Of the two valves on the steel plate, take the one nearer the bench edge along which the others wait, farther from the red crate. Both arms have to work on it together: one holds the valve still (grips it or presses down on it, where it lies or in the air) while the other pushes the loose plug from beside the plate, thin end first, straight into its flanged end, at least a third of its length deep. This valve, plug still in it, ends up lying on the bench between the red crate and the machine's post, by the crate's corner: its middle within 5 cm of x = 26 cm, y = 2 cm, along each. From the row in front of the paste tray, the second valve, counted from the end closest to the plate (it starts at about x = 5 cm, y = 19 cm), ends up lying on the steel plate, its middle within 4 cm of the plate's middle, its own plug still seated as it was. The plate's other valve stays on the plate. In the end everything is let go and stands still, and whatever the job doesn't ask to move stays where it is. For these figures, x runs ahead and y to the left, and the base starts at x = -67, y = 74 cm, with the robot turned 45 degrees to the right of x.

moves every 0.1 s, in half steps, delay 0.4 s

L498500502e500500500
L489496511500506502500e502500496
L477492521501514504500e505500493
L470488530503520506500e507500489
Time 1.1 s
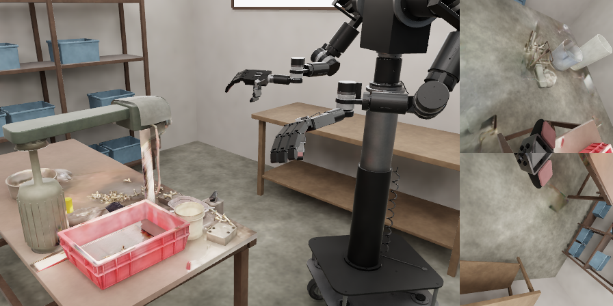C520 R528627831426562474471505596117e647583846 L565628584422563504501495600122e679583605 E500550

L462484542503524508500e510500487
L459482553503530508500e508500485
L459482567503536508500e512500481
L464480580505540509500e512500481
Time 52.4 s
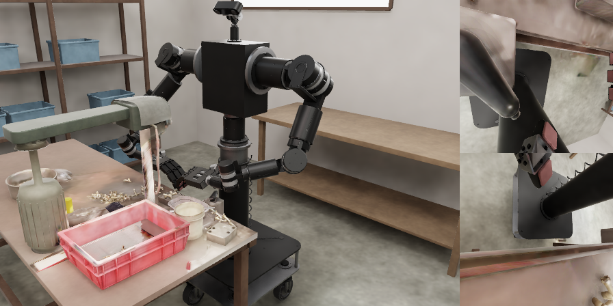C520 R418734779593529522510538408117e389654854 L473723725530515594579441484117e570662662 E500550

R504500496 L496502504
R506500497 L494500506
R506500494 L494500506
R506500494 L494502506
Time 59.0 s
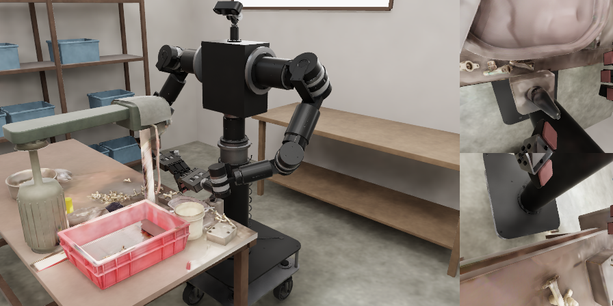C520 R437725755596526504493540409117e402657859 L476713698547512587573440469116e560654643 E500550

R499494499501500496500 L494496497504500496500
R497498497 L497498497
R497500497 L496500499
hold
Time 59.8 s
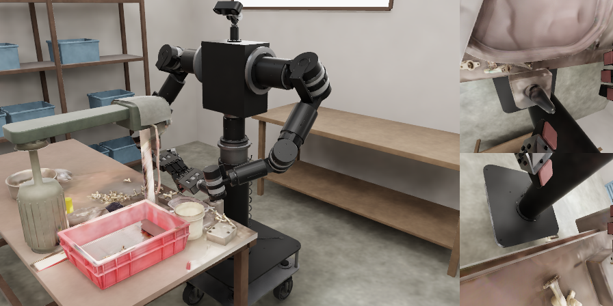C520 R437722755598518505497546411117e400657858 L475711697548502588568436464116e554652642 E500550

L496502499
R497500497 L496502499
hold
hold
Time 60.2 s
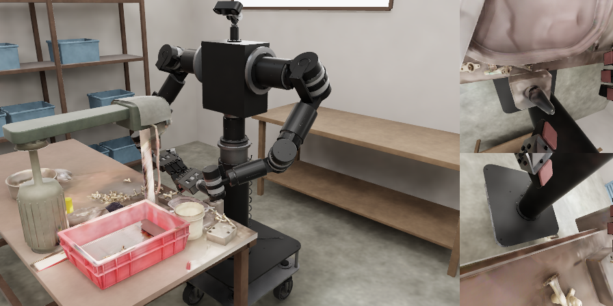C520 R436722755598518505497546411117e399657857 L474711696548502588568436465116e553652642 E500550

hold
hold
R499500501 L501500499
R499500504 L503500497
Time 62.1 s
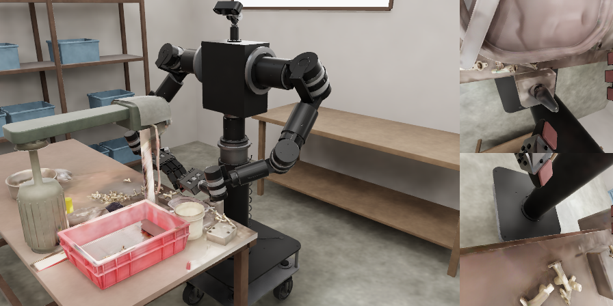C520 R429721756598517513503547412117e393656853 L476710694548502588568436464117e555652641 E500550

R476496490501490501500 L504502501
R479496490501492501500 L503504503497500503500
R480496491500492500500 L501506504497500506500
R482498490500492500500 L501506504
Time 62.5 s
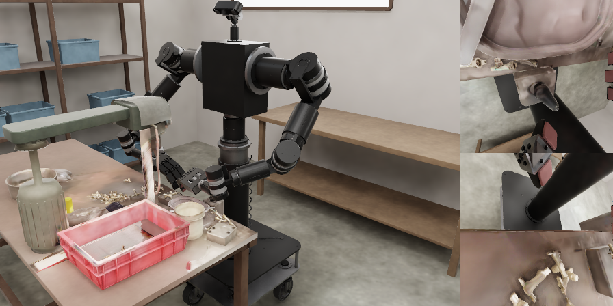C520 R423719755596516523512548413117e387655844 L477710695548502587568436464117e557653641 E500550

R485498490501492499500 L501506504500500503500
R489498494501494499500 L501506501
R496498496 L500508503497500506500
L500512506493500510500
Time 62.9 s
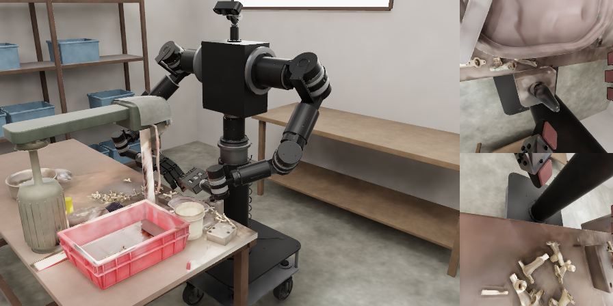C520 R419719753594516529518549415117e383654837 L478711696548504587569437465117e558653641 E500550

R500502500 L503512506494498508500
R500502497 L501510504497498508500
L501510504499500507500
L500506503
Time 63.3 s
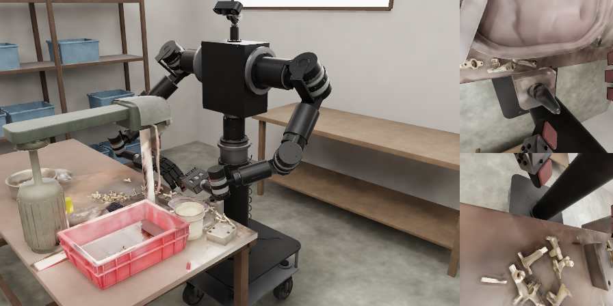C520 R417718752593515533522549416117e382653831 L478712697548508587572440466117e559654642 E500550

L500506503497500503500
L500508503497500506500
R501502499 L500508503497500506500
L500506503
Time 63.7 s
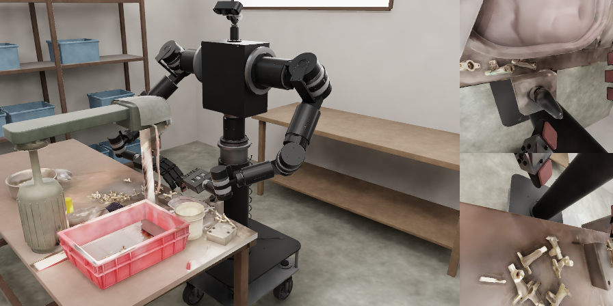C520 R417718752593515533521549416117e382653831 L478714697547513587576443468117e562655643 E500550

L501506501499500504500
L500506500
R501502499 L499506501499500504500
L500506503
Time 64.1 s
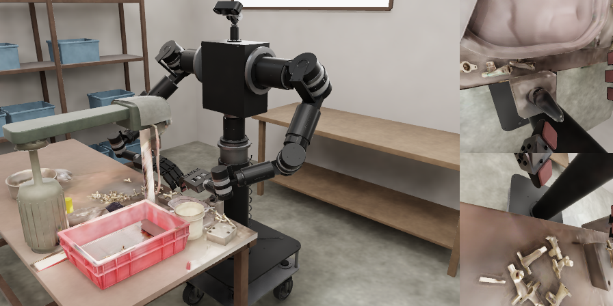C520 R417718752593515533522549416117e382653831 L477715698547517587577445469117e562656643 E500550

L501506501497500503500
L499506501
R501502499 L500506503500500503500
L501506501499498504500
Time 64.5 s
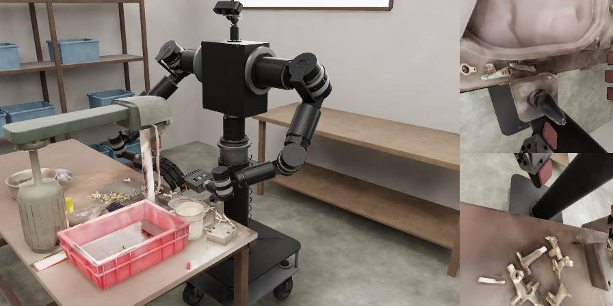C520 R417718752593515533522549416117e382653831 L477717698546519587579447470117e563656644 E500550

L501504501499498504500
L501506501
R501502499 L499506501497500503500
L499504501
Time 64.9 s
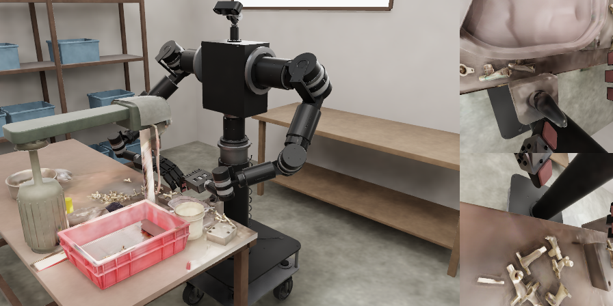C520 R417719752593515533522549416117e382653831 L477717699545522586581449471117e564656644 E500550

hold
hold
hold
hold
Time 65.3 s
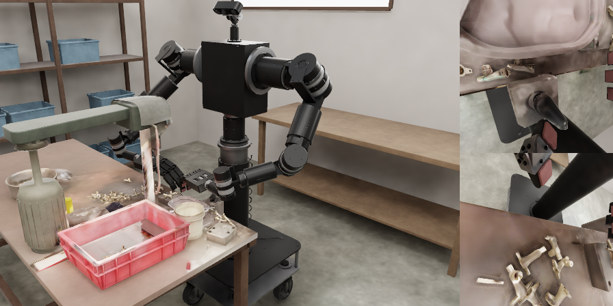C520 R417719752593515533522549416117e382653830 L477718699544524586582450472117e565657645 E500550

R503502497
R504502496
R504502496 L499502501
R504500496
R503502497 L500500503
R500506500 L499500504
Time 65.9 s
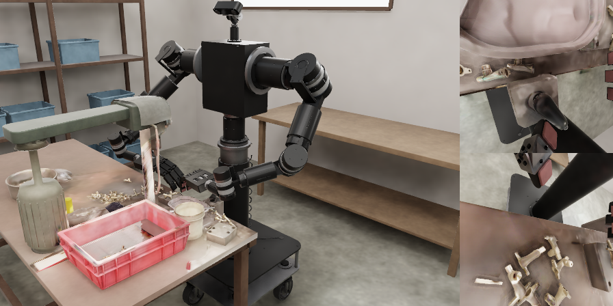C520 R418719751593515533522549416117e382653830 L477718699544524586582450472117e565657645 E500550

hold
R500502500
R500504500 L499502501
R501506499 L497502503
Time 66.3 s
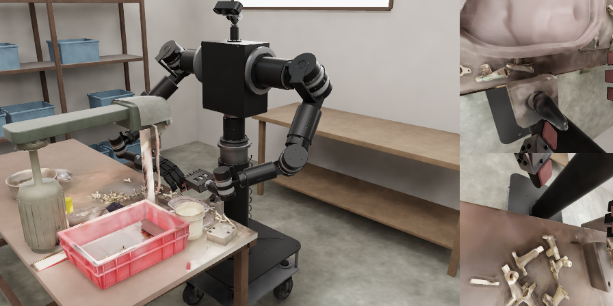C520 R418719750593515533521549416117e382653830 L477718699544524586582450472117e565657645 E500550

hold
R499502501
R499504501
R499504501 L499500501
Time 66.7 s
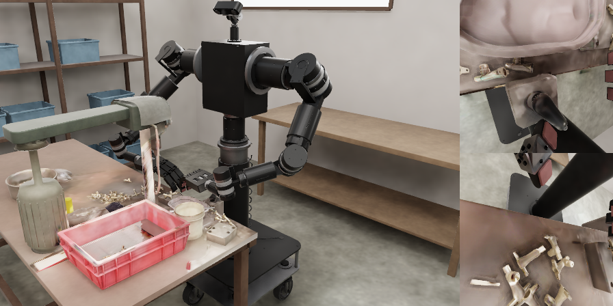C520 R418720751593515533521549416117e383654829 L477719700544524586582450472117e565657645 E500550

R499504501
hold
R499502501
R499502501
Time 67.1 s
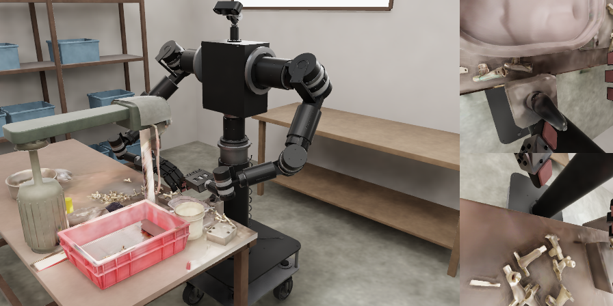C520 R418721751593515533521549416117e383654828 L477719700544524586582450472117e564657646 E500550

R499502499
hold
hold
hold
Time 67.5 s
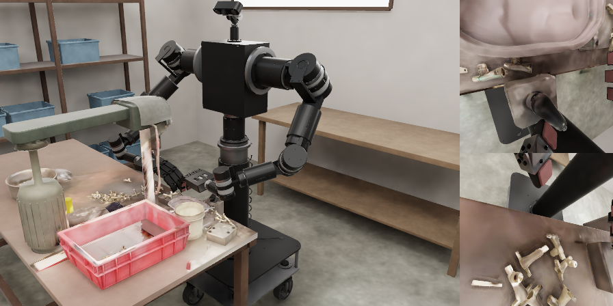C520 R418721751593515533521549416117e383654828 L477719700544524586582450472117e564657646 E500550

hold
L499500499
L496500499
L496498499
L496498496
L496500493
L496500493
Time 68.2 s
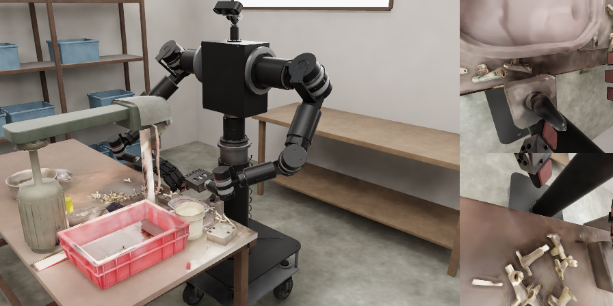C520 R418721751593515533521549416117e383653828 L476719700544524586582450472117e564657646 E500550

L497500494
L497500494
L496500493
L496500493
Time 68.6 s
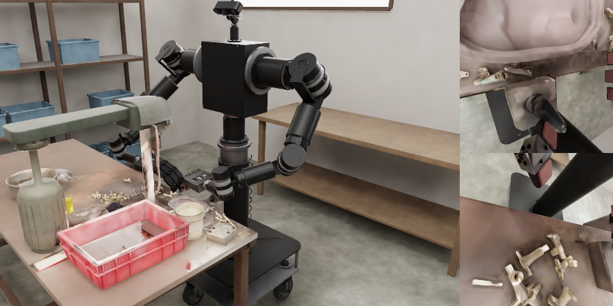C520 R418721751593515533521549416117e383653828 L475718699544524586582450472117e563656645 E500550

L497500497
L497500497
L497500494
L496500496
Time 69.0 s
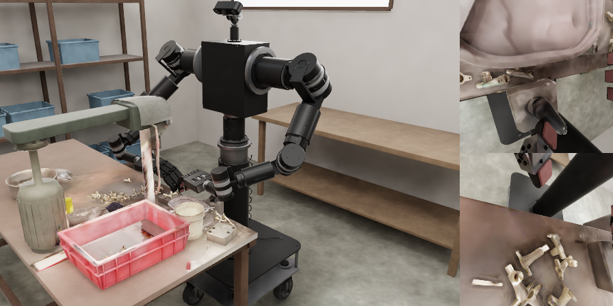C520 R418721751593515533521549416117e383653827 L475718698544524586582450472117e562656645 E500550

L497500497
L497500497
L496500496
L497500497
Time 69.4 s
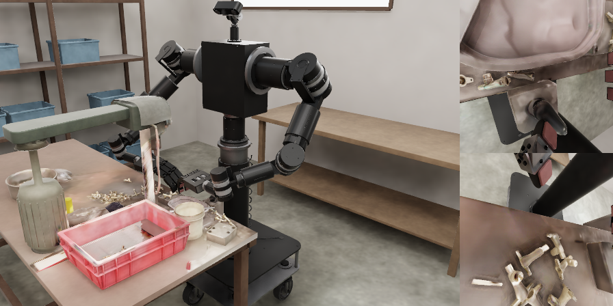C520 R418721751593515533521549416117e383653827 L474718697544524586582450472117e561656644 E500550

L497500497
L497500497
L497500497
L497500497
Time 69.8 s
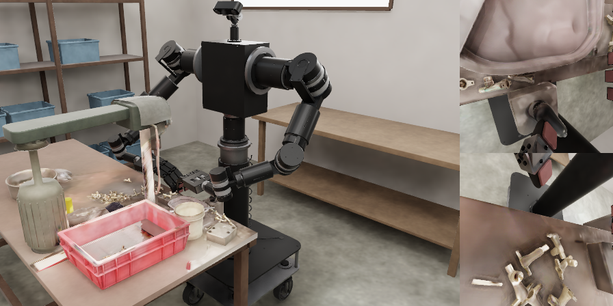C520 R418721751593515533521549416117e383653827 L474718696544524586582450472117e560655644 E500550

L497500497
L497498497
L497498497
L497500497
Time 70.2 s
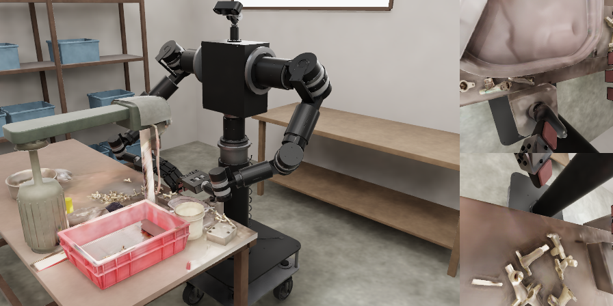C520 R418721751593515533521549416117e383653827 L473718696544524586582450472117e560655644 E500550

hold
hold
hold
hold
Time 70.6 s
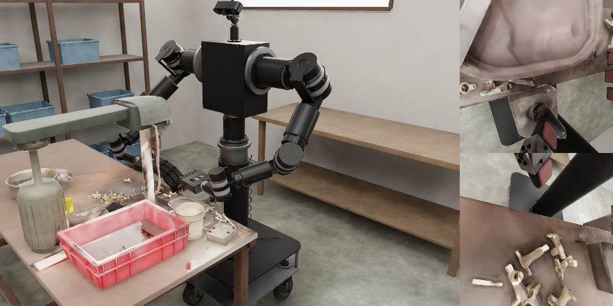C520 R418721751593515533521549416117e383653828 L473718695544524586582450472117e559655644 E500550

hold
R500496503 L501496499
R500490503 L503492497
R497490503 L504488496
R497490503 L506484497
R500494500500502500500 L500484497501498496500
R500498500500504500500 L494486494502498490500
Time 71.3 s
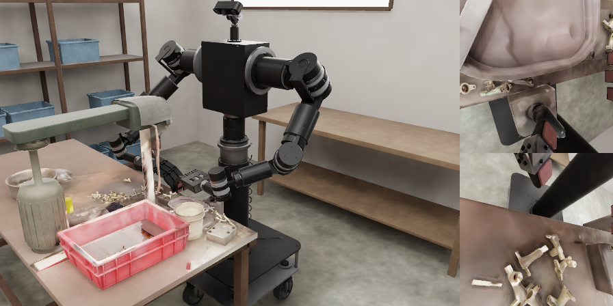C520 R418721751593515533522549416117e383653828 L473717695544524586582450472117e559655643 E500550

L493486493502498490500
R500500500500504500500 L493486493502496490500
L496492496501498493500
R503502500500504500500 L496494496501500496500
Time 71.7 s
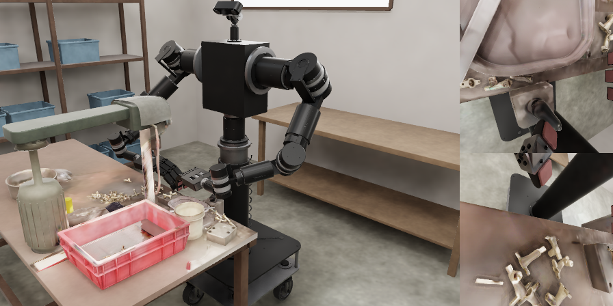C520 R418719751594515532521549416117e382653831 L473713694544522587581448472117e561655642 E500550

R503500497501506499500 L493492496501498493500
R503500500501506499500 L492494494500498494500
L493494496500498494500
R500500500500504500500 L493494496501498493500
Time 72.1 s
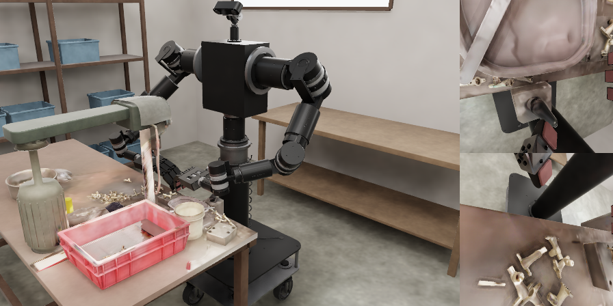C520 R418719751594515530519549415117e383654833 L472711693544518588578443473117e560654640 E500550

R501498499500506500500 L496496496
L496496496500498497500
R501500499501504499500 L494496497501498496500
L497498497
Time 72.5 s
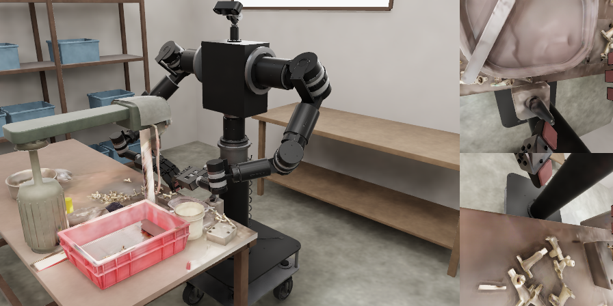C520 R418719751595514527517550415117e384654835 L470709692544515589575439473117e558653640 E500550

R501500499500506500500 L497500497
R501500499500508500500 L496500499
R503500500 L496500499
R503500500500506500500 L496502499
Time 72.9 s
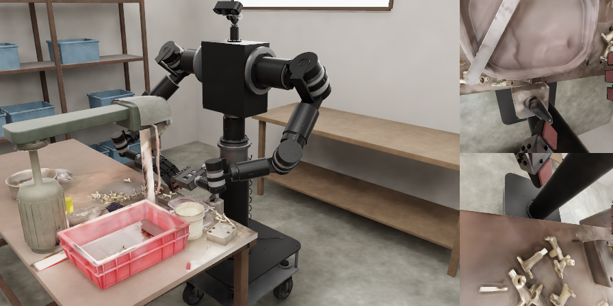C520 R418719751596514525515550415117e384654836 L469708691543513589574438474117e557652639 E500550

R501500499501506499500 L496502499
R503498500501506499500 L496502499
R503498497500506500500 L497502497
L497500497
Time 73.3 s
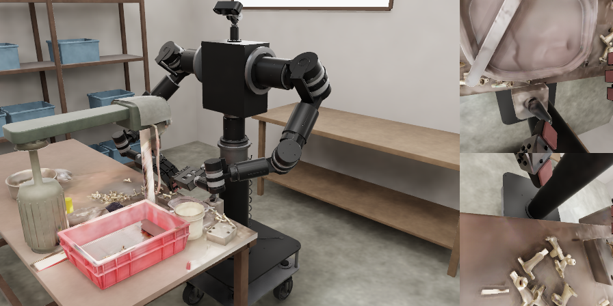C520 R419719751597514522512550414117e385655838 L468708691543513589574438474117e556652639 E500550

R501500499500506500500 L496502499
R503500497500506500500 L496502499
R503498500501504499500 L496502499
R501498499501506499500 L496502499
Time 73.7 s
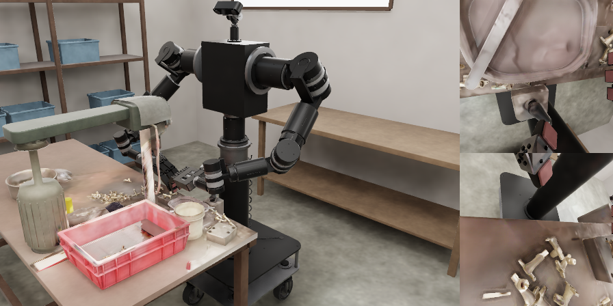C520 R419719750597513519510551414117e386655841 L468709690543513589574438474117e555651639 E500550

hold
hold
hold
hold
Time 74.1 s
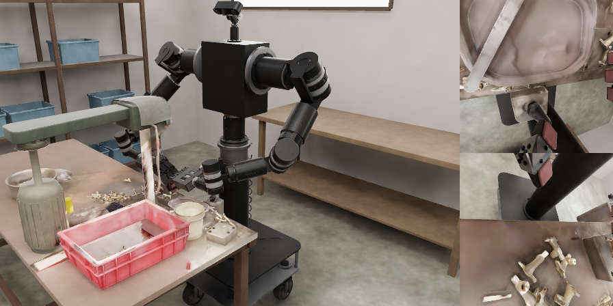C520 R420719750598512516508551414117e387655842 L467709690543513589574438474117e554651639 E500550

hold
hold
hold
hold
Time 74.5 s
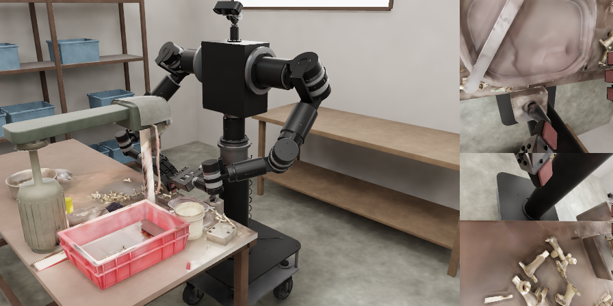C520 R420718750598512515507551414117e387655843 L467709690543513589574438474117e554651639 E500550

R499506501 L497504503
R497512500 L494506506
R500508497 L493504507
R503502494 L493502507
R506502492 L493502507
R507502490 L494502508
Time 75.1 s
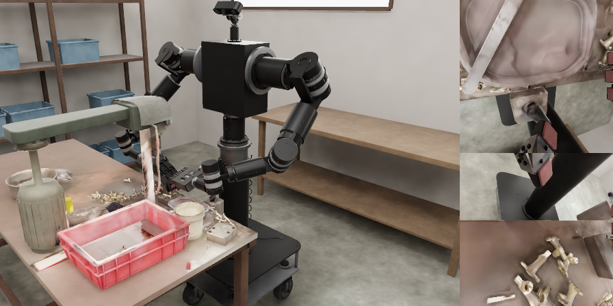C520 R419719750598512515506551414117e387655843 L466709690543513589574438474117e553650640 E500550

R507500493 L496500507
R506500494 L497500506
R504494496 L497494503
R501488499 L499488501
